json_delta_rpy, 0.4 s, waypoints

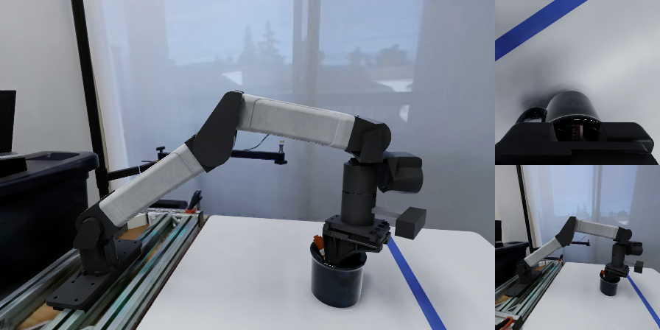R 449 69 71, 0 -14 -99, -52 -84 12, 15. Camera 375 -425 403, -17 95 -28, 99 17 -2

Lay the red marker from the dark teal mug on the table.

{"arm": {"position": {"x": -2.6, "y": 3.7, "z": 20.8}, "rotation": {"roll": -0.7, "pitch": -1.2, "yaw": -0.1}, "grip": 0.11}}
